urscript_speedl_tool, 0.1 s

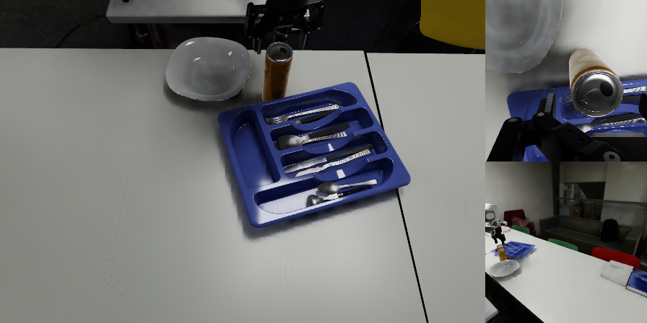R 77 461 497, -1 100 1, 98 1 18, 86. Camera 627, 0 89 46, 100 0 0

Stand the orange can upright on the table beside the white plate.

speedl(in_tool([-0.002, 0.002, 0.030, 0.00, 0.00, 0.00]), a=5)
rq_move(0)
